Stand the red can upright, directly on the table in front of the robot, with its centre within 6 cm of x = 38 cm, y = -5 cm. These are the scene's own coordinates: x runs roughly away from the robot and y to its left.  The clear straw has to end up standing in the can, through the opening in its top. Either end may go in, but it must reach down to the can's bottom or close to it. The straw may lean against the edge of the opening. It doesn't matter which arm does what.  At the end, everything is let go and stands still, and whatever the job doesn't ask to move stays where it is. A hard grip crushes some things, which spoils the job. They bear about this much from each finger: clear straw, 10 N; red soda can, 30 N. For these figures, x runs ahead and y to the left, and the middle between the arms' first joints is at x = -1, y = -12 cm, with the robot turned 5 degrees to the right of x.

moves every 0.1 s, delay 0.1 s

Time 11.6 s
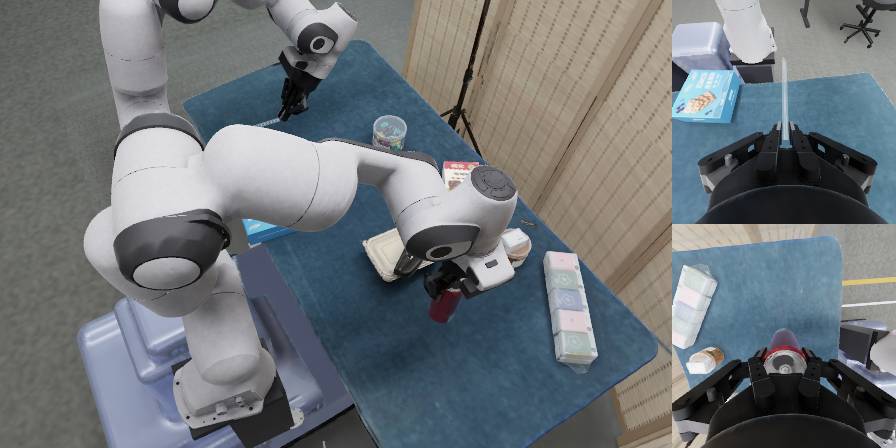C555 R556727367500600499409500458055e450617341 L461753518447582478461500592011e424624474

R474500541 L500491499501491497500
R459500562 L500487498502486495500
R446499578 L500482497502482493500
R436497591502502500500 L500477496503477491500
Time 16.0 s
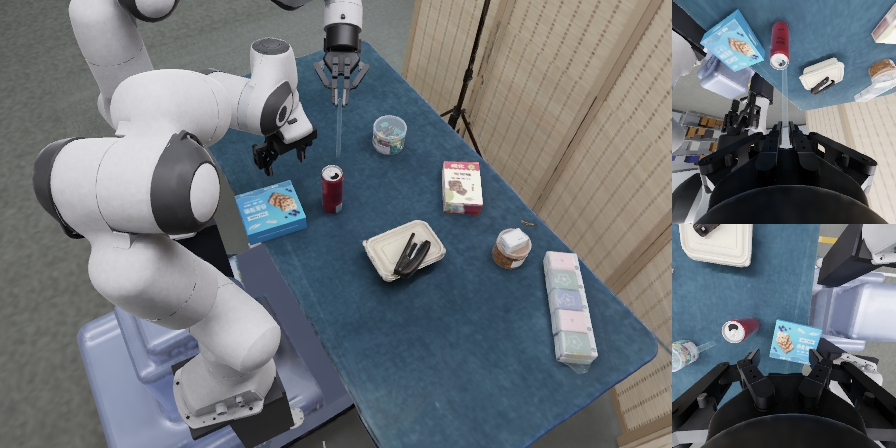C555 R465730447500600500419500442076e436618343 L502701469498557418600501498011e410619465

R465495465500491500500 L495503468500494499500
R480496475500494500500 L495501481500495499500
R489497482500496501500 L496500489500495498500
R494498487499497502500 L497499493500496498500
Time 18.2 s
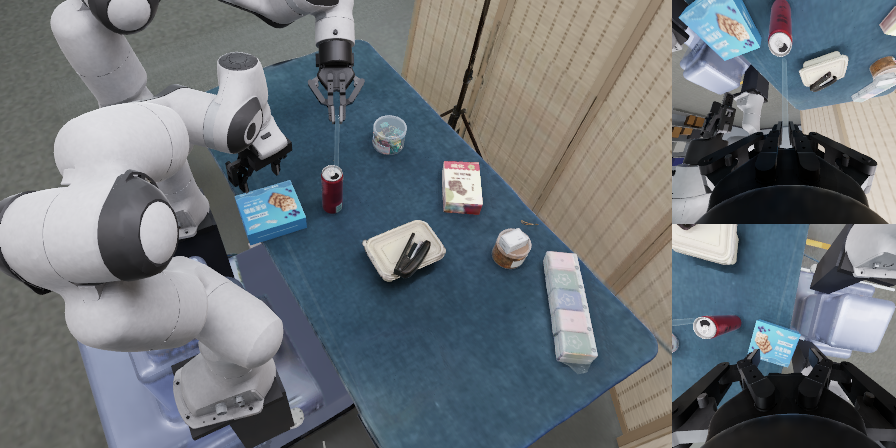C555 R456728438500600500423500436076e428621330 L500702461503557418600500504011e404617457

R499501502
R499500502 L501498500
R500500502 L501498500
R500499502
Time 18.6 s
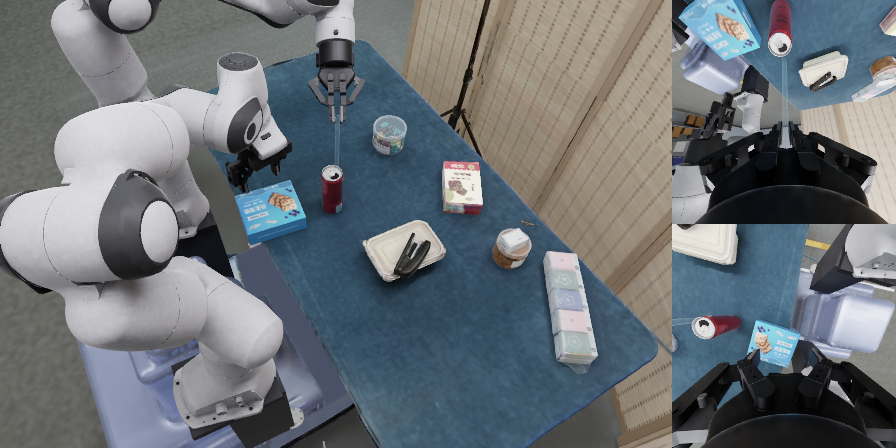C555 R456729438500600500423500436076e428620330 L500702461503557418600500504011e404617457

R500499502
R500499502
R500499502
hold
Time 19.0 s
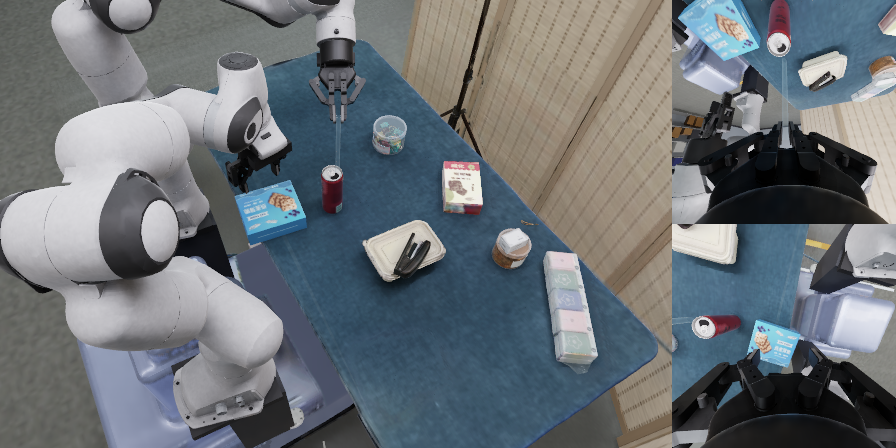C555 R456728438500600500423500436076e428620331 L501701461503557418600500504011e405617457

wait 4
L499503503
L498505505
L498507505
L498509505
L498509504
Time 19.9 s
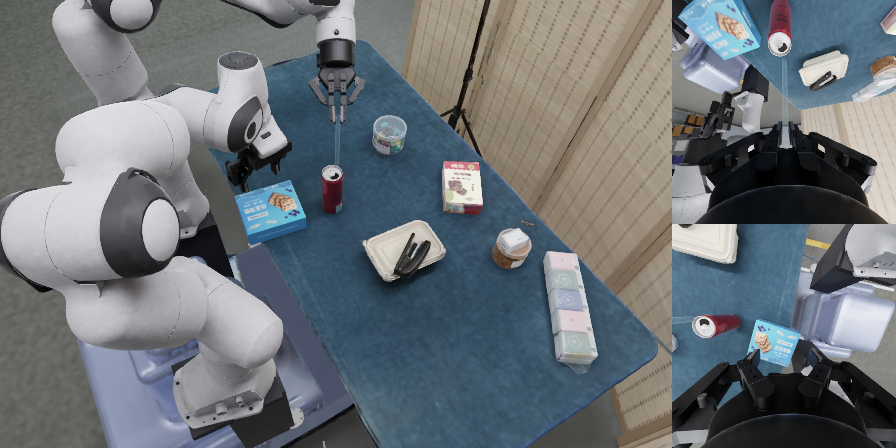C555 R456728438500600500423500436076e428620331 L501702461503556418600501504011e405617458

L498509504
L498508504
L499507504
L499506504
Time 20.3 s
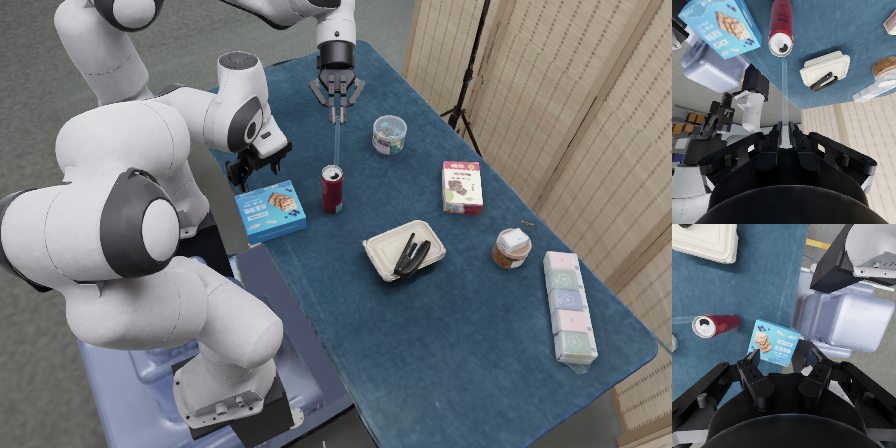C555 R456728438500600500423500436076e428620331 L500703461502556417600502504011e406618459

L499506504502501498500
L499505504502501498500
L499505504502501498500
L499505504
L498505503
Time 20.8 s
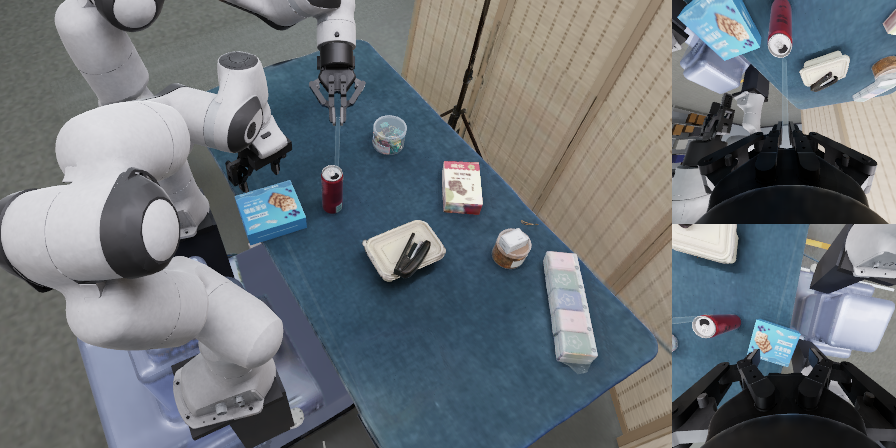C555 R456728438500600500423500436076e428620331 L501703462503556417600501504011e406618459

L498503502
L498502501
L498501500
hold
